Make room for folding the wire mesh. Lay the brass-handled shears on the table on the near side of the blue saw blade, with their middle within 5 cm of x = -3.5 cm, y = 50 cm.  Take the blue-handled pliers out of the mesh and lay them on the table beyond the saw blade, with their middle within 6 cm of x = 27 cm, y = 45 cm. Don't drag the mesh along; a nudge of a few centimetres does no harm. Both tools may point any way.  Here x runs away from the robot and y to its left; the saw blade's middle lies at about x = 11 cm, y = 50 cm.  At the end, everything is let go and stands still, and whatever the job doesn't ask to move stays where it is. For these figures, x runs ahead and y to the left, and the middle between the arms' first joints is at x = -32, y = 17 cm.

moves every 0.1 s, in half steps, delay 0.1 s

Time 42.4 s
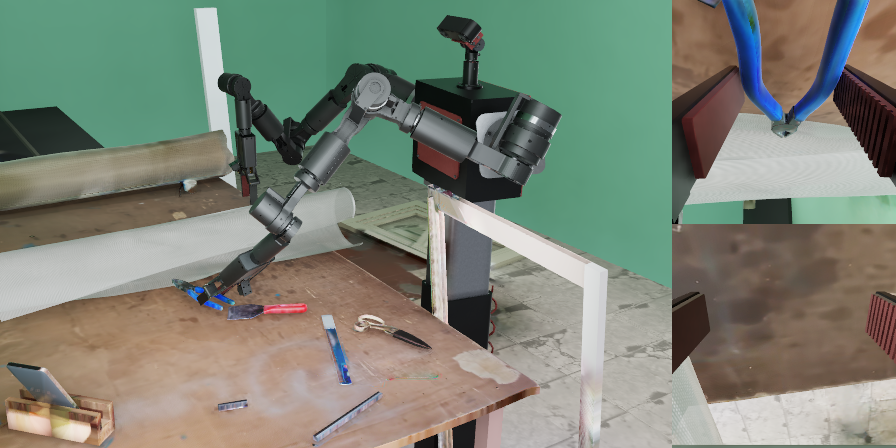C520 R433683808503600502463499593087e464650847 L422697672441566547438500422054e517573657

L509474486
L509474488502500501490
L509476488
L505486493
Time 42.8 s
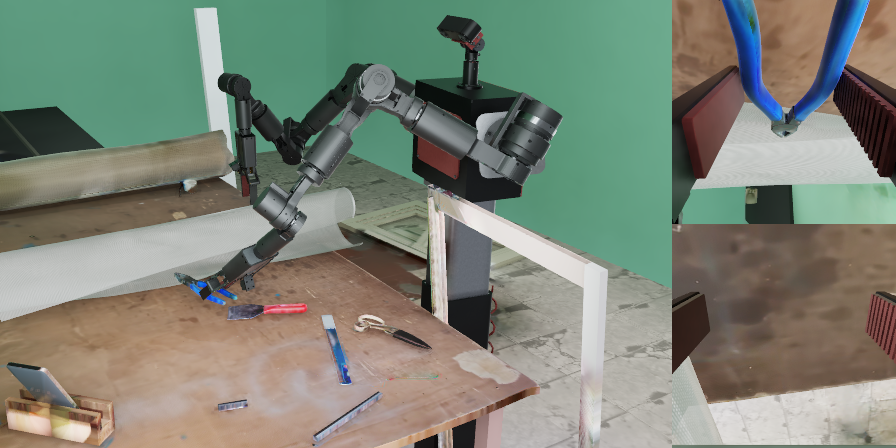C520 R433683808503600502463499593087e464650847 L425692669441565547438500422054e518569655

L501494498
hold
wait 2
L511502472e497500484
L548512400497502501490e492500446
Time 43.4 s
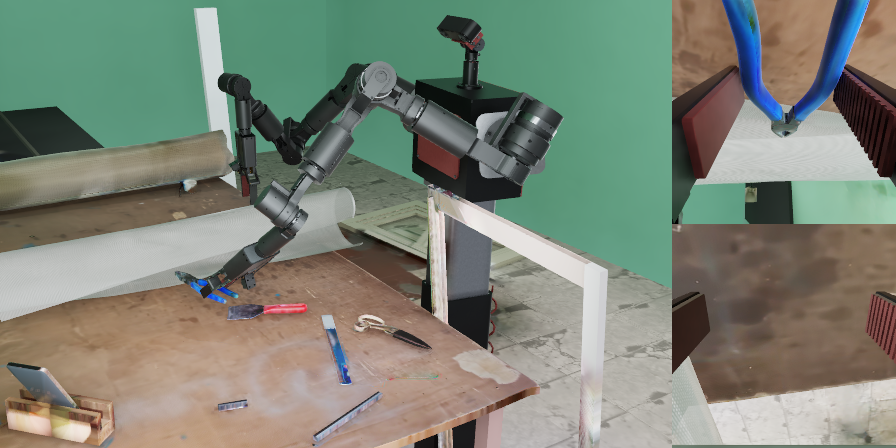C520 R433683808503600502463499593087e464650847 L425691668441565548437500422054e518568653

L599524328494504498490e491502403
L645526296e496504375
L668520309501498496490e506508365
L655510355506494496490e513510381
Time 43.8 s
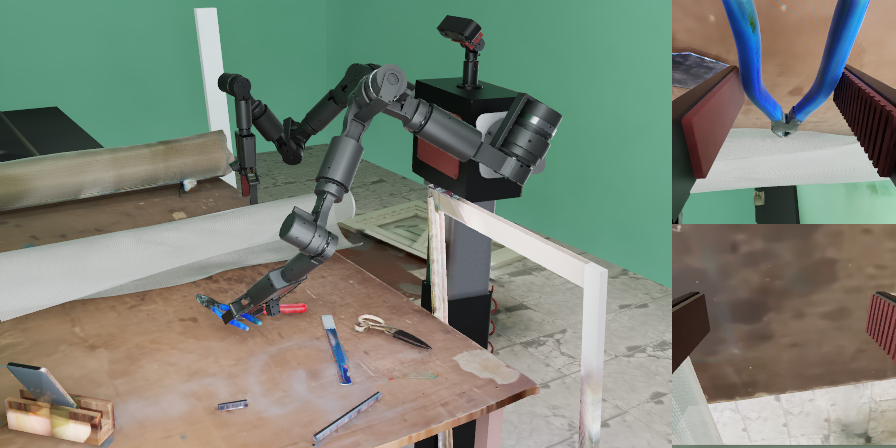C520 R433683808503600502463499593087e464650847 L448695635442566548434497425054e517568635

L605504413507494498490e512510421
L542500467e506506466
L507500492
hold
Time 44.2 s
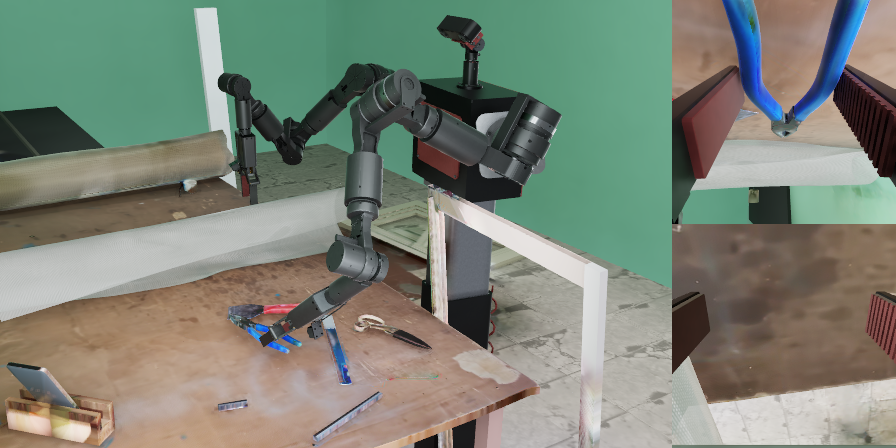C520 R433683808503600502463499593087e464650847 L466696619442566548436500423054e519570621

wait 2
L500506500
L499514502
L500516500
L500514500
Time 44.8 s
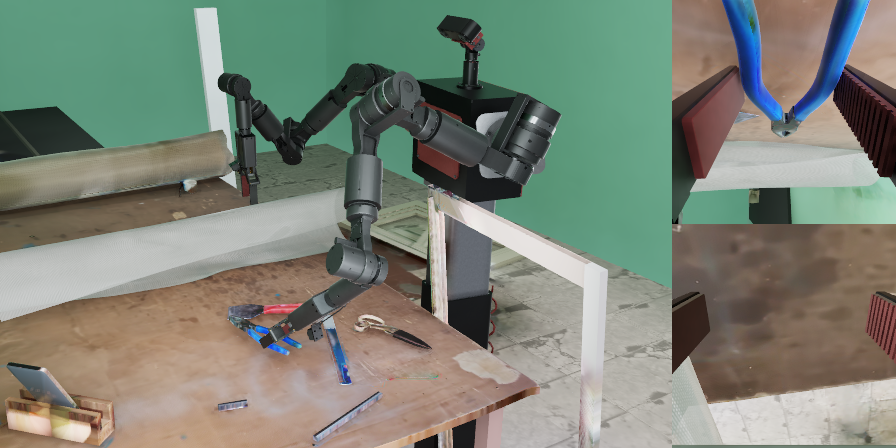C520 R433683808503600502463499593087e464650847 L466698620442566548436500423054e519571620

L501514498
L500512500
L500512500
L500510500
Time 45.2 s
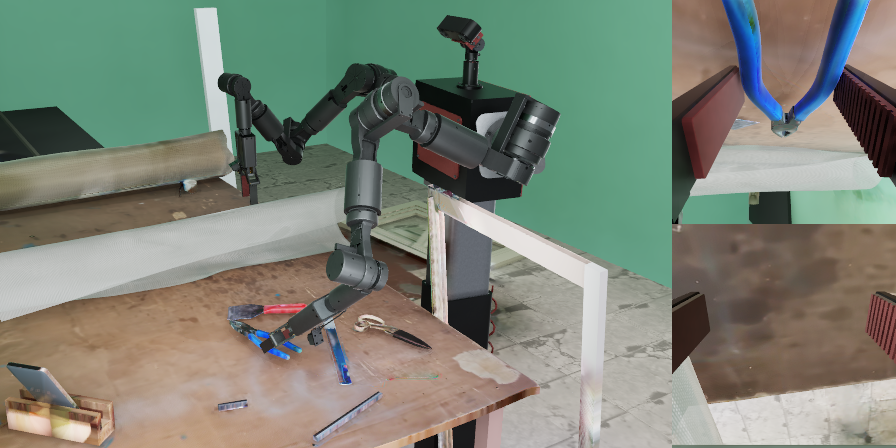C520 R433683808503600502463499593087e464650847 L466700620442566548436500423054e518573620

L498508499
L498508499
L501508498
L501506498
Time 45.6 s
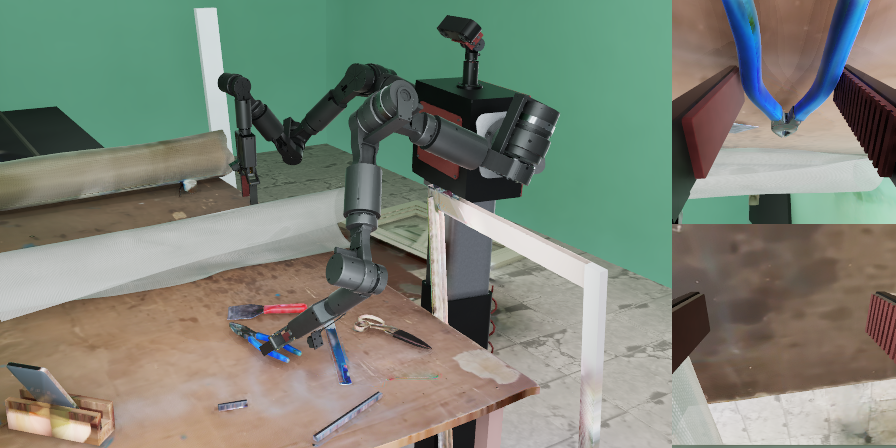C520 R433683808503600502463499593087e464650847 L466702620442566548436500423054e518575619

L500506500
L500506500
L500504500
L498504499
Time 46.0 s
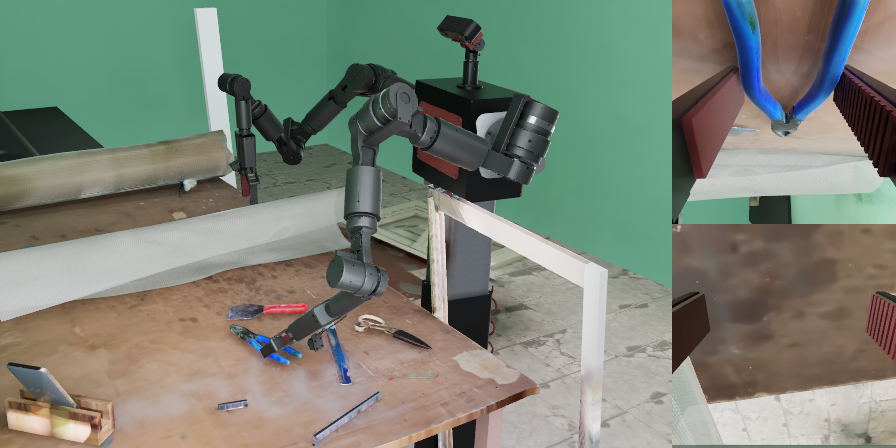C520 R433683808503600502463499593087e464650847 L466703620442566548436500423054e518576619

L498504499
L500506500
L500506500
L500504500
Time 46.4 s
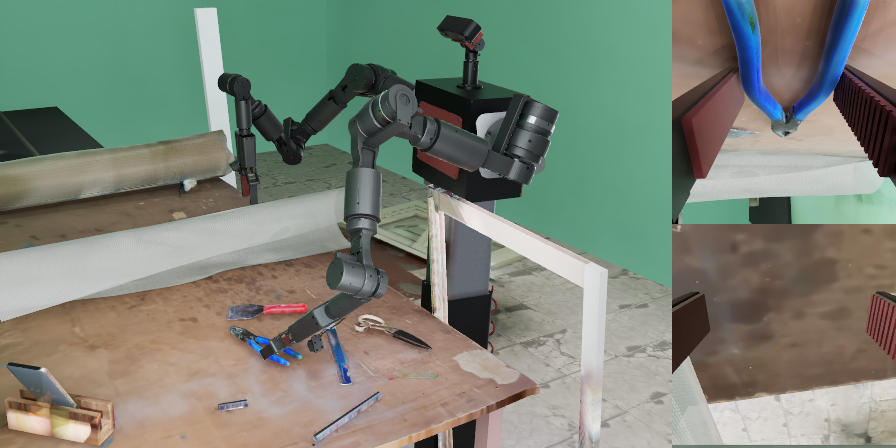C520 R433683808503600502463499593087e464650847 L466704620442566548436500423054e518577619

L498504499
L498504499
L501506498
hold
